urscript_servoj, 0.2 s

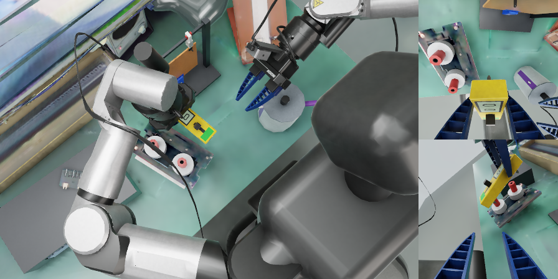R joints -31 -68 49 -106 43 -48 28, 273 -47 245, -6 93 -37, 85 -15 -51, 43. L joints -72 54 -55 -101 93 89 23, 352 93 261, -10 -21 -97, 12 -97 20, 44. Camera 124 212 1202, 14 -13 -98, -67 -74 0
servoj([-0.5470, -1.1799, 0.8505, -1.8503, 0.7538, -0.8324, 0.4964]) # right
rq_move(148) # right
servoj([-1.2624, 0.9375, -0.9532, -1.7542, 1.6153, 1.5544, 0.4069]) # left
rq_move(145) # left

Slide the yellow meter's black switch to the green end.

servoj([-0.5974, -1.1094, 0.8207, -1.8651, 0.9053, -0.8450, 0.3747]) # right
rq_move(255) # right
servoj([-1.2877, 0.9055, -0.9730, -1.5428, 1.6940, 1.6703, 0.5089]) # left
rq_move(255) # left
